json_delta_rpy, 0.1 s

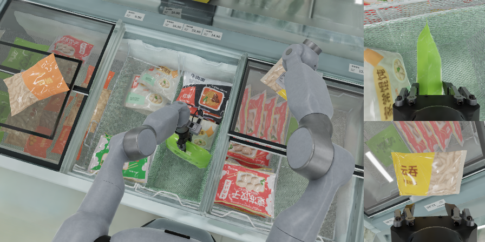R 789 -295 208, 47 -25 -85, 49 87 2, 64. L 509 66 -209, -16 -18 -97, -96 24 12, 46. Camera 101 -14 1254, 34 9 -94, 25 -97 0

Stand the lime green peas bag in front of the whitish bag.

{"left": {"position": {"x": 0.2, "y": 0.1, "z": -0.8}, "grip": 0.12}}
